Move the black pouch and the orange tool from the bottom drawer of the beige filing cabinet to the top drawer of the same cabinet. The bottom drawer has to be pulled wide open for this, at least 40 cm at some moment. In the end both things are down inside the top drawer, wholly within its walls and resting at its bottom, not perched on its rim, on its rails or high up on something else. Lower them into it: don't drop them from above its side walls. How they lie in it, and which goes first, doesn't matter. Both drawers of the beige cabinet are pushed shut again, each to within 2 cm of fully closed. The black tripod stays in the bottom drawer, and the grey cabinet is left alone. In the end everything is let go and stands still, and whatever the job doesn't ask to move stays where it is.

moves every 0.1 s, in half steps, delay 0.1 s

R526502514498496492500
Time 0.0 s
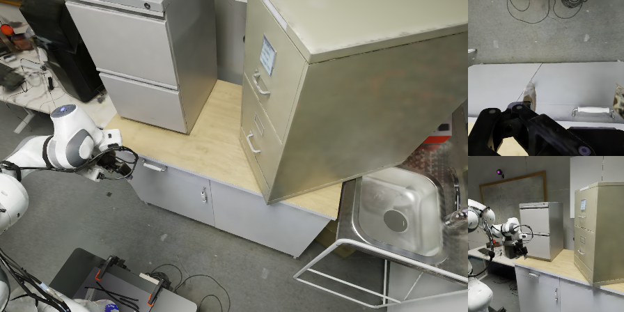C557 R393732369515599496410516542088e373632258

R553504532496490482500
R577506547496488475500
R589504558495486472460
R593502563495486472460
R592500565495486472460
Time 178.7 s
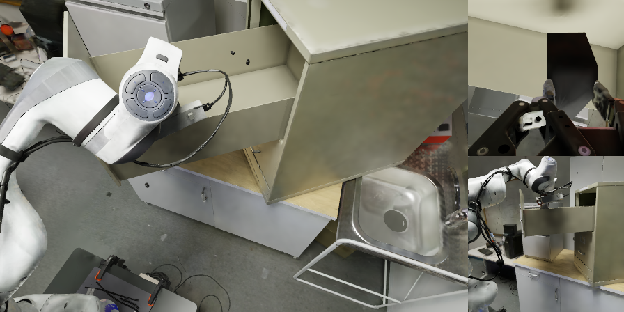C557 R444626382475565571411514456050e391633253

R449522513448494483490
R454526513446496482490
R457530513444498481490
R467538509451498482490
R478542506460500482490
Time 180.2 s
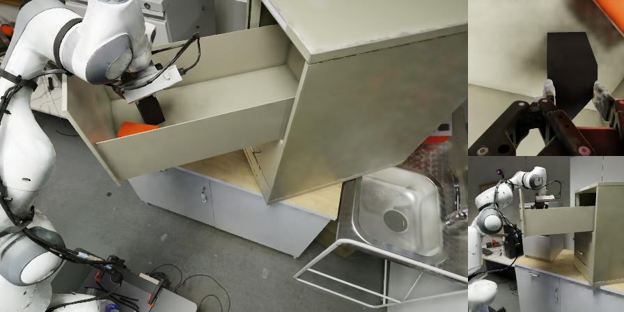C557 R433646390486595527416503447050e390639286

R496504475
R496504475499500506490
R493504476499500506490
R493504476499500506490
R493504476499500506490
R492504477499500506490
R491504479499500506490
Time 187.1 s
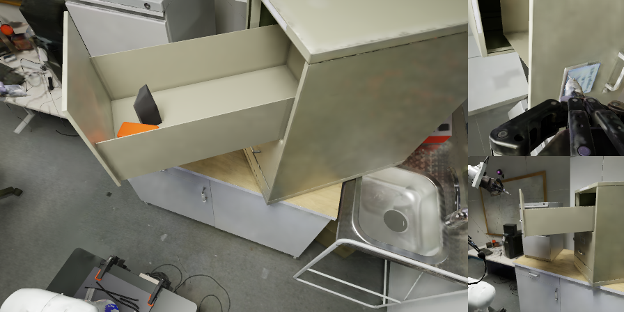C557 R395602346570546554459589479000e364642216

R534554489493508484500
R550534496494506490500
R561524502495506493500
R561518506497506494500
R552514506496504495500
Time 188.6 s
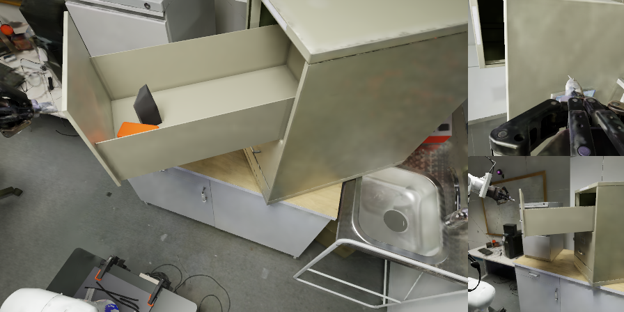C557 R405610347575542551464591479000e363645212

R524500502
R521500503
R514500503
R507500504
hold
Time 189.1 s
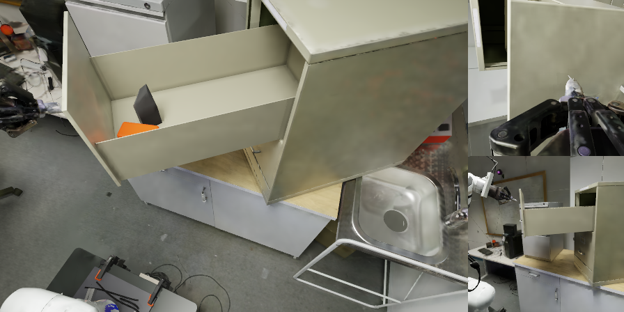C557 R408611347576542549465591477000e363645212

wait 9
R508498502
R519498506
R529498509
R534500512
R538502514
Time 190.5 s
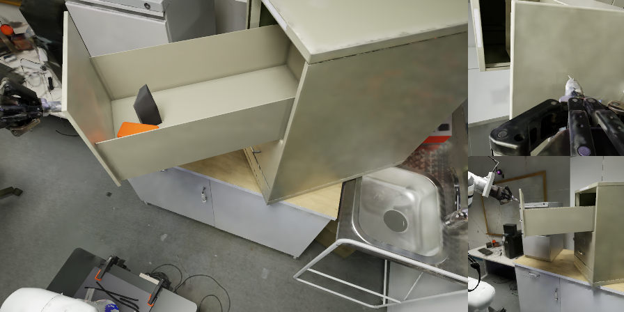C557 R411610348576542550465591477000e363645213

R537504516
R545504518
R560504524
R584504530
R603504536
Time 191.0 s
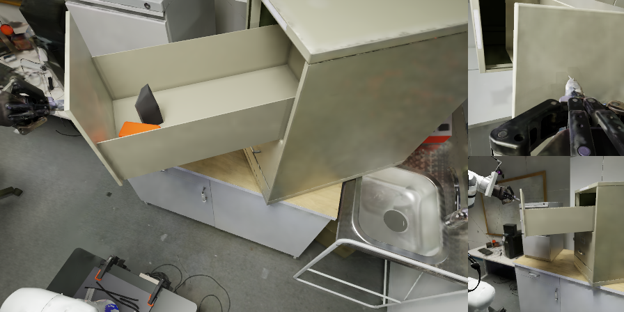C557 R414610349576542550465591477000e364644214

R618504542
R628504545
R615504540
R615504540500504496500
R613504539501508494500
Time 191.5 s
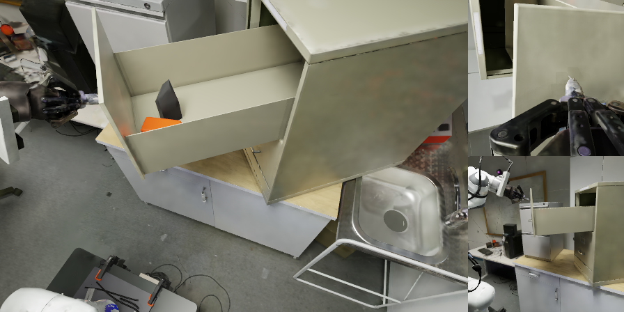C557 R430610354575542551465591477000e367641217

R616502541502510492500
R598502533501508494500
R603502536503508495500
R608502537503510495500
R617502540504512493500
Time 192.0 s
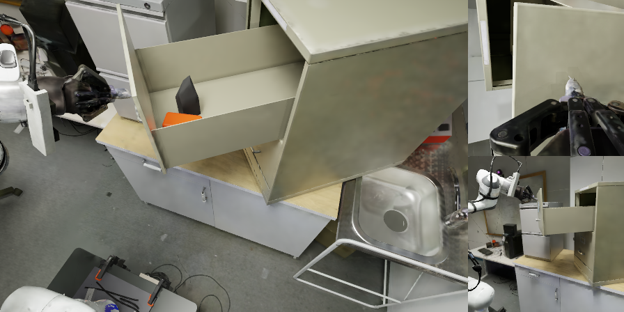C557 R444610359579538549468592479000e368639223

R600502534505510496500
R606502536505510496500
R609502538506512497500
R617500540507512495500
R602500534505512496500
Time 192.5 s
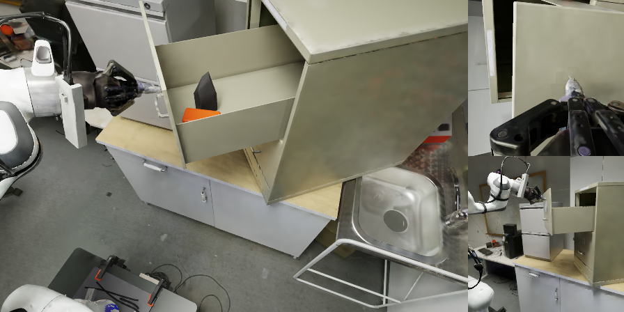C557 R458610364582534546471594481000e370636229

R606500536505510496500
R610500536506512494500
R618500538507512495500
R602500534507510495500
R607500534507510495500
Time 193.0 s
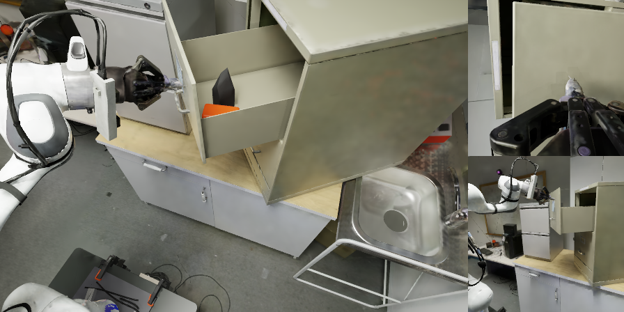C557 R472610369585531543474595484000e373633238

R610500536507512495500
R618500538507512495500
R603500532506510497500
R609500535506510494500
R613498535506512494500
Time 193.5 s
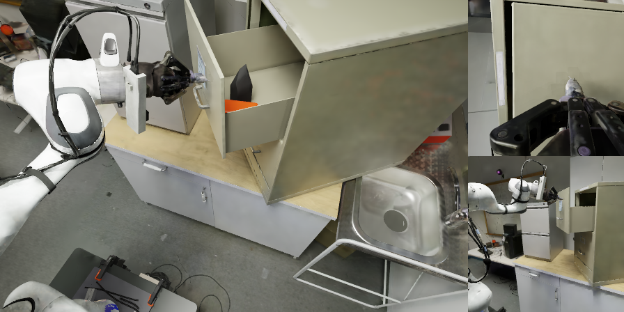C557 R486610373587527540476596486000e378632247

R619498536508512493500
R603498532507510495500
R608498532508510493500
R611498534508512493500
R619498536508512493500
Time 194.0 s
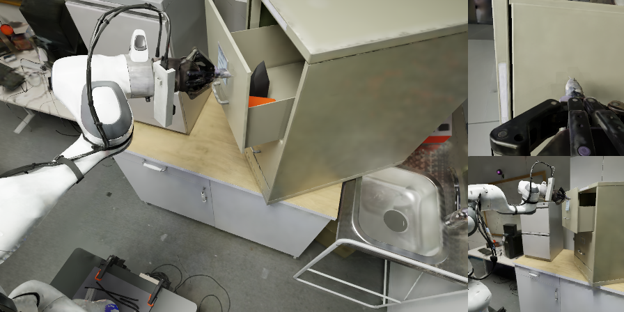C557 R500610378590523537479597489000e383632257

R600498530507510495500
R606498531507510492500
R611498531507512492500
R596498528508510493500
R591498525507510495500
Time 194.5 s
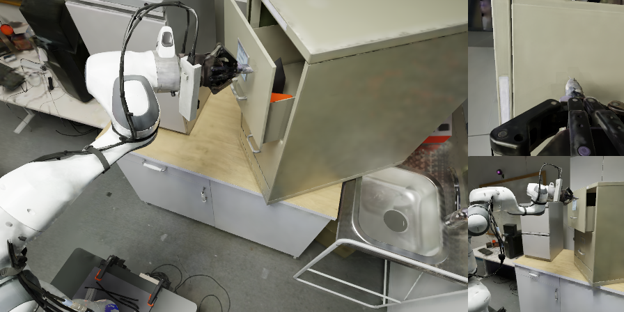C557 R514610383592520533482598491000e390633267

R585498524507508495500
R576498519506506497500
R570498518506506497500
R566498516507504499500
R562498516506504501500
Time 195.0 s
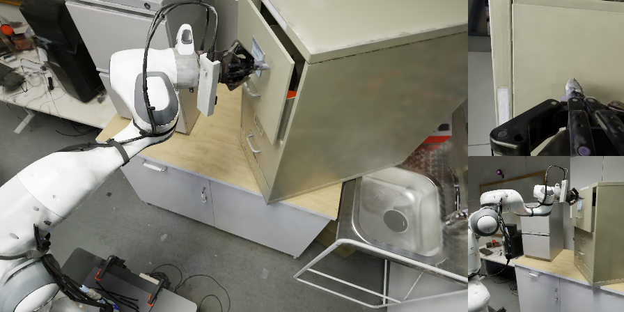C557 R523610386593518531484598492000e395636275

R552498513506502501500
R549498511
R547498510
R545498509
R541498509
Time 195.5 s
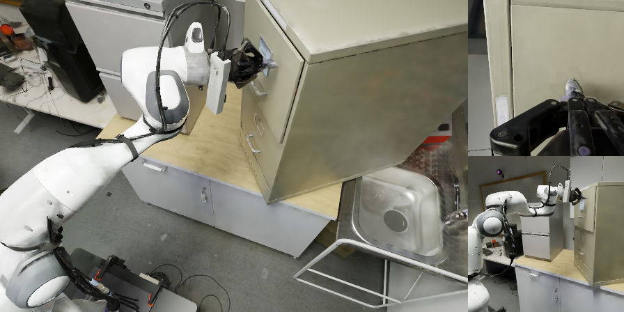C557 R527610387593518531483598493000e398638278

R529498505
R520498502
R516498500
R516498500
R516498500
R516498500
R516498500
R516498500
R516498500
R516498500
R516498500
R516498500
R516498500
R516498500
R516498500
R487492491
R461488481
R431482471
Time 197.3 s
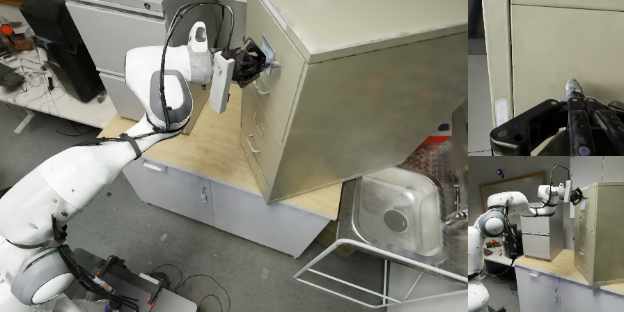C557 R528610387594517531484599493000e398638279

R429488475
R410496469
R398504465502502505500
R391508461501502507500
R405512466501502507500
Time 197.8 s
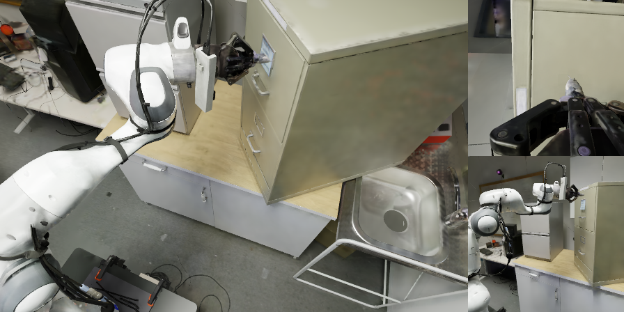C557 R518604384594514531487599494000e393635272

R411514467501502507540
R422518468502502505540
R427520471502502505540
R434520475502502505540
R440518476502504505540
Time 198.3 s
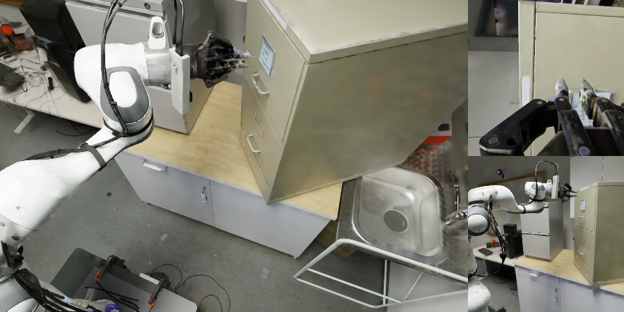C557 R507602380594515532486599494032e387633265

R447516480502504505540
R451516482502502505540
R454516484502502505538
R454516484503502504529
R454516484503502504519
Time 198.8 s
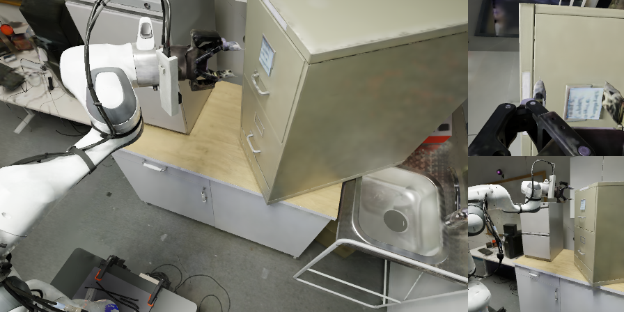C557 R503602378594516532486599494078e385632262

R459516487503502504510
R464518487
R470518488
R474518490
R474516490
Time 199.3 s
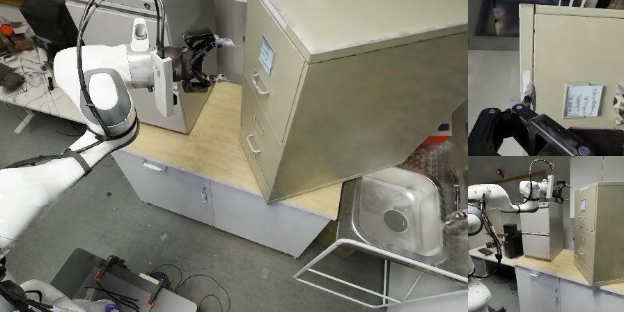C557 R501602378593516532486599494088e384632260

R475516491
R477514492
R483508493
R491504495
hold
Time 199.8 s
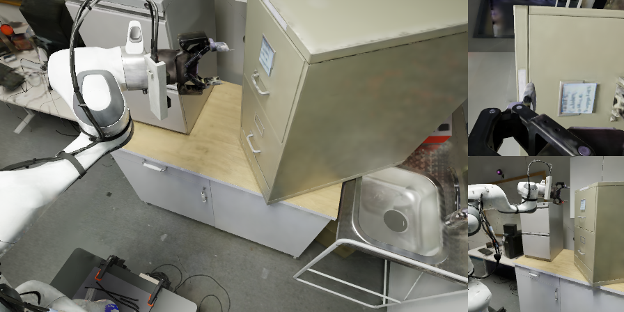C557 R497604377594517531484599495088e383632258

hold
R503500504
R503500504
R503498504
R503498504
R503498504
R503498504
R503498504
R503498504
R503498504
R503498504
R504498502
R504496502
R504496502
R502496501
R502496501
hold
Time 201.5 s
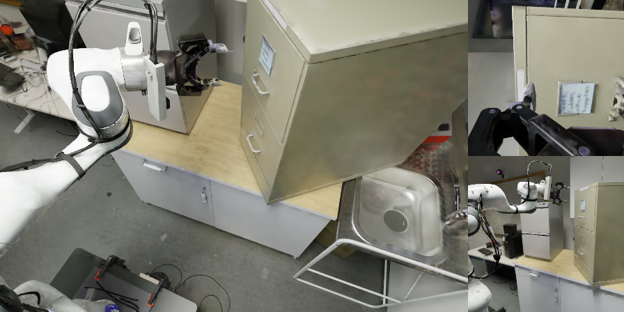C557 R497604376594517531484599495088e382632257

hold
hold
hold
hold
hold
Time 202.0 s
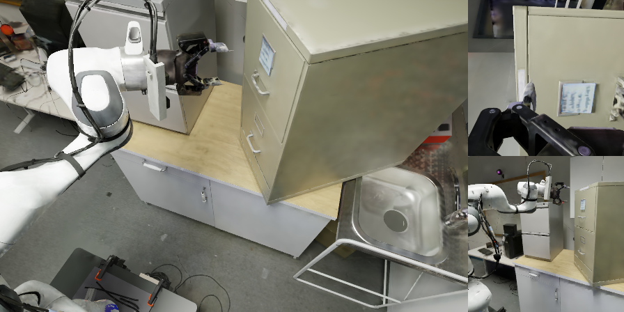C557 R498604377594517531484599495088e382632258

done
